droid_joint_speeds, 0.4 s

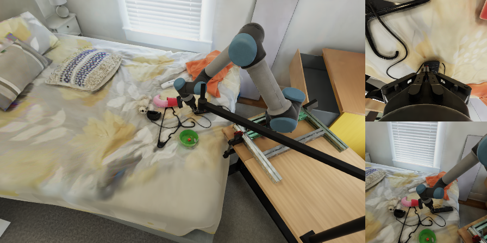R joints -197 -48 105 -127 -105 -34, 81 509 22, 14 -39 -91, 94 33 0, 1. Camera -867 418 1056, 62 13 -77, 20 -98 0

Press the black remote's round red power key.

[0.00, 0.00, 0.00, 0.00, 0.00, 0.00, 1.00]
